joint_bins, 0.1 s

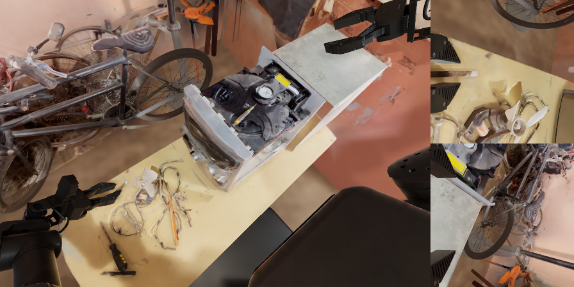R joints -22 -140 64 -113 -105 -16 40, 392 -535 385, 72 32 -62, 40 -91 0, 100. L joints -61 29 -85 -17 36 -22 -68, 542 245 19, 10 -62 -78, -99 -15 -1, 29. Camera 172 54 816, 33 -26 -91, -62 -78 0

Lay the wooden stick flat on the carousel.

128 128 128 128 128 128 128 237 128 128 129 128 127 128 127 0
